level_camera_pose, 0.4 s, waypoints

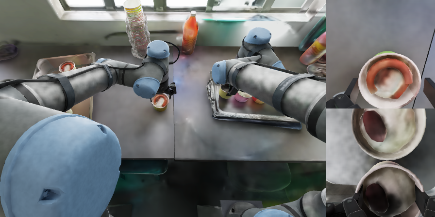R 324 677 495, 0 100 0, -11 0 -99, 69. L -19 685 440, 0 100 0, 99 0 16, 88. Camera 748, -1 87 49, 100 1 0
R581669374500600500489500401069 L495671360500600500599500516088

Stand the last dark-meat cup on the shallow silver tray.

R581674374501600500489500401088 L495677360500600500599500516070
